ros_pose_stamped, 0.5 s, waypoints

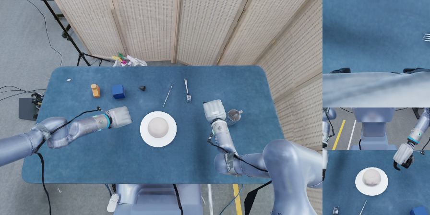R 480 -255 131, -1 1 -100, 97 23 0, 88, tips -21 80 128, -30 154 132, -29 79 78, -42 81 65, -57 77 56. L 426 191 135, -16 31 -94, 41 -84 -35, 71, tips 14 79 128, 30 139 145, 31 72 91, 42 74 73, 59 72 65. Camera 226 -25 849, 38 2 -93, 3 -100 -1
right_pose: {position: {x: 0.4798, y: -0.2549, z: 0.1314}, orientation: {x: -0.622, y: -0.783, z: 0.000, w: 0.004}}
right_gripper: {position: 0.0881}
right_thumb: {thumb_x: -0.0210, thumb_y: 0.0797, thumb_z: 0.1281}
right_index: {index_x: -0.0296, index_y: 0.1545, index_z: 0.1317}
right_middle: {middle_x: -0.0290, middle_y: 0.0787, middle_z: 0.0778}
right_ring: {ring_x: -0.0424, ring_y: 0.0814, ring_z: 0.0651}
right_little: {little_x: -0.0567, little_y: 0.0768, little_z: 0.0562}
left_pose: {position: {x: 0.4255, y: 0.1905, z: 0.1352}, orientation: {x: -0.958, y: -0.222, z: 0.042, w: 0.174}}
left_gripper: {position: 0.0705}
left_thumb: {thumb_x: 0.0143, thumb_y: 0.0789, thumb_z: 0.1280}
left_index: {index_x: 0.0297, index_y: 0.1387, index_z: 0.1447}
left_middle: {middle_x: 0.0312, middle_y: 0.0720, middle_z: 0.0910}
left_ring: {ring_x: 0.0420, ring_y: 0.0737, ring_z: 0.0726}
left_little: {little_x: 0.0589, little_y: 0.0722, little_z: 0.0654}

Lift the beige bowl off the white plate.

right_pose: {position: {x: 0.4555, y: -0.1174, z: 0.1242}, orientation: {x: -0.548, y: -0.836, z: 0.000, w: 0.003}}
right_gripper: {position: 0.0755}
right_thumb: {thumb_x: -0.0200, thumb_y: 0.0844, thumb_z: 0.1250}
right_index: {index_x: -0.0303, index_y: 0.1492, index_z: 0.1325}
left_pose: {position: {x: 0.4256, y: 0.1904, z: 0.1353}, orientation: {x: -0.958, y: -0.222, z: 0.042, w: 0.174}}
left_gripper: {position: 0.0687}
left_thumb: {thumb_x: 0.0143, thumb_y: 0.0788, thumb_z: 0.1280}
left_index: {index_x: 0.0297, index_y: 0.1388, index_z: 0.1447}
